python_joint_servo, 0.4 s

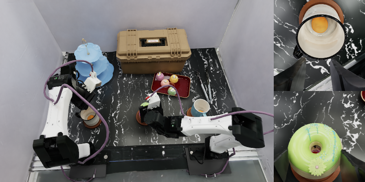R joints 74 82 41 5 48 29, 211 -1 128, 87 31 -40, 33 -94 -1, 62. L joints 7 75 72 -76 14 50, 225 312 185, 23 -21 -95, -70 -71 -1, 32. Camera -163 50 934, 52 0 -86, -4 -100 -2
right.servo_j([1.291, 1.433, 0.716, 0.084, 0.830, 0.507])
right.gripper.move(0.062)
left.servo_j([0.114, 1.302, 1.257, -1.325, 0.248, 0.865])
left.gripper.move(0.032)

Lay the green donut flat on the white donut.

right.servo_j([1.293, 1.430, 0.699, 0.135, 0.822, 0.492])
right.gripper.move(0.046)
left.gripper.move(0.031)
